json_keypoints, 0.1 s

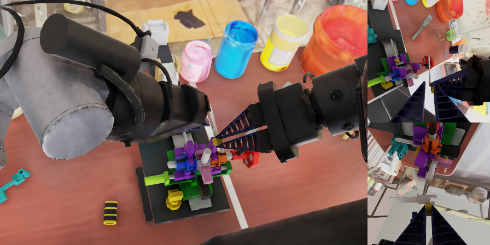R 283 -9 355, 20 70 -68, -96 0 -29, 11. L 309 24 379, 20 -71 -67, -21 -70 68, 17. Camera 38 198 856, 49 -26 -83, -28 -95 14
{"right": {"points": [258.3, -92.9, 437.3, 297.3, -8.7, 359.7, 268.0, -8.8, 350.9]}, "left": {"points": [284.5, 109.5, 459.8, 304.9, 11.2, 391.5, 312.5, 36.9, 366.6]}}

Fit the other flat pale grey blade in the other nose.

{"right": {"points": [256.5, -90.9, 439.0, 290.5, -6.2, 360.4, 271.4, -6.3, 354.6]}, "left": {"points": [284.5, 109.6, 459.8, 305.1, 11.5, 391.3, 312.5, 36.8, 366.8]}}
